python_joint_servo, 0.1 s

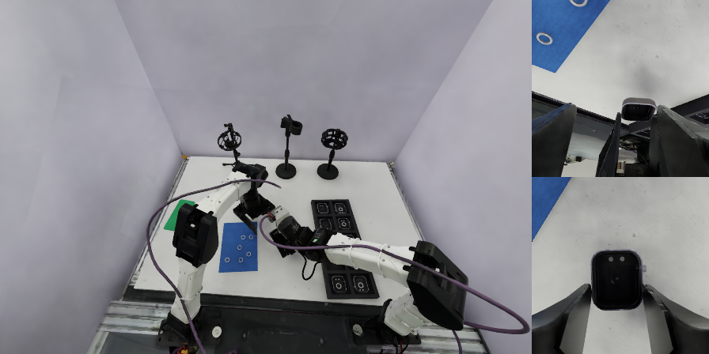R joints 53 93 58 -16 13 12, 263 -6 81, 56 36 -75, 58 -81 4, 43. L joints -28 124 111 -81 8 -67, 322 76 105, -12 -9 -99, 64 -77 -1, 70. Camera -77 43 832, 66 2 -75, 0 -100 -3
right.servo_j([0.918, 1.623, 1.007, -0.275, 0.231, 0.210])
right.gripper.move(0.043)
left.servo_j([-0.483, 2.159, 1.937, -1.416, 0.140, -1.174])
left.gripper.move(0.070)

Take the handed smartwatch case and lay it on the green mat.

right.servo_j([0.912, 1.738, 1.168, -0.267, 0.161, 0.167])
right.gripper.move(0.000)
left.servo_j([-0.518, 2.162, 1.902, -1.343, 0.150, -1.210])
